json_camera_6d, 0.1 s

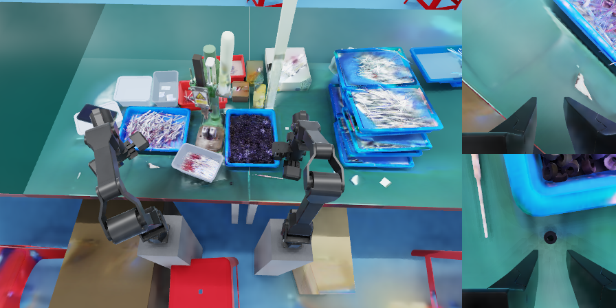R 226 39 1016, -6 47 88, 19 -86 47, 22. L -367 22 902, -16 28 95, 75 -59 30, 21. Camera 941, 0 -47 -88
{"right": {"position": [0.226, 0.039, 1.016], "rotation": [-0.981, -0.190, 0.039, 0.186, -0.864, 0.469], "gripper": 0.022}, "left": {"position": [-0.367, 0.022, 0.902], "rotation": [-0.640, -0.758, 0.122, 0.752, -0.587, 0.300], "gripper": 0.021}}

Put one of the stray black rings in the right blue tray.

{"right": {"position": [0.226, 0.039, 1.015], "rotation": [-0.978, -0.207, 0.027, 0.195, -0.861, 0.470], "gripper": 0.023}, "left": {"position": [-0.388, 0.023, 0.899], "rotation": [-0.608, -0.784, 0.124, 0.775, -0.553, 0.305], "gripper": 0.021}}
